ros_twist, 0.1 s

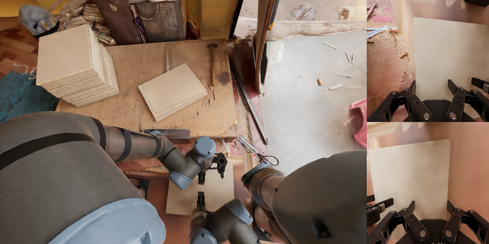R -5 -14 181, 21 2 -98, -98 -4 -21, 88. L 154 -6 180, -17 0 -98, -98 -5 17, 88. Camera 77 11 1005, 37 12 -92, 12 -99 -8

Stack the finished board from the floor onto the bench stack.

right_twist: {linear: {x: 0.002, y: 0.002, z: 0.035}, angular: {x: 0.00, y: 0.00, z: 0.00}}
right_gripper: {position: 0.088}
left_twist: {linear: {x: 0.006, y: 0.001, z: 0.034}, angular: {x: 0.00, y: 0.00, z: 0.00}}
left_gripper: {position: 0.088}
